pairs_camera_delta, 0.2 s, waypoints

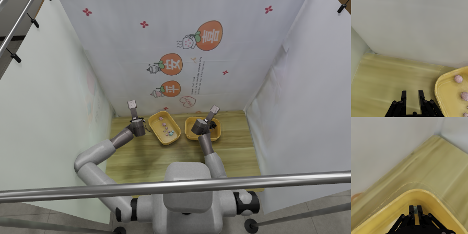R 266 40 1409, 48 -8 87, 75 56 -36, 6. L -256 17 1331, -18 -18 97, 96 -23 13, 22. Camera 1295, -2 -53 -85

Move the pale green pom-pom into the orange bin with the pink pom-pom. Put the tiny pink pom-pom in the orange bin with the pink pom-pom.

R: grip=-5 | L: position x=-21 y=-9 z=-12 rotation rx=+1.3 ry=-1.3 rz=-2.0 grip=+1
